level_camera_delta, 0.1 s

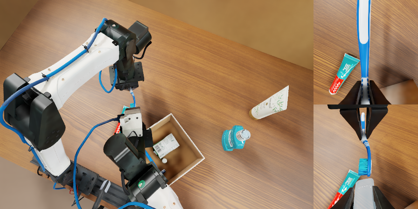R -71 619 139, -11 56 82, 99 -1 14, 20. L -90 655 260, 1 99 -11, 98 1 18, 10. Camera 778, 0 96 29, 100 0 0

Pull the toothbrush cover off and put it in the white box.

R499497502501500500495 L500500500500500500494
